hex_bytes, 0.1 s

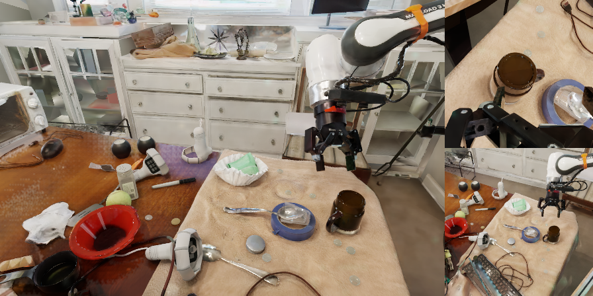R 274 371 502, 4 75 -66, -94 -19 -27, 84. Camera 511, 0 52 86, 100 0 0

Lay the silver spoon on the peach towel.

8028637C6855793746000
